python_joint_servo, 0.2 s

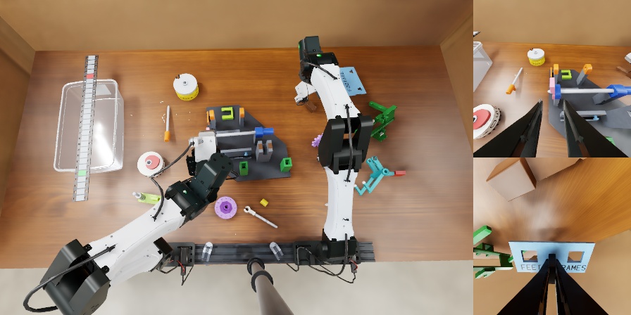R joints 4 144 129 -60 40 -108, 546 -307 86, 26 -61 -75, 95 31 7, 10. L joints -43 70 35 -6 -39 -28, 302 102 158, 86 4 -51, 5 -100 1, 32. Camera 29 18 894, 30 0 -95, -1 -100 -1
right.servo_j([0.073, 2.507, 2.251, -1.044, 0.697, -1.877])
right.gripper.move(0.010)
left.servo_j([-0.749, 1.217, 0.611, -0.098, -0.689, -0.491])
left.gripper.move(0.032)

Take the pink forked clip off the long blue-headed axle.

right.servo_j([0.066, 2.555, 2.254, -1.043, 0.714, -1.892])
right.gripper.move(0.000)
